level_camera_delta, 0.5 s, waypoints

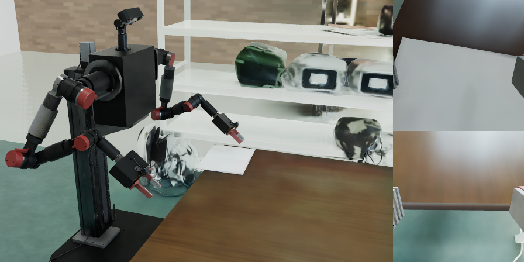R -158 748 1427, 74 63 -24, -32 1 -95, 70. L 216 782 2019, 70 62 -36, -27 -23 -93, 70. Camera 849, 0 34 94, 100 0 0

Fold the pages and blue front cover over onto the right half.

R500500502 L370500570435480499500
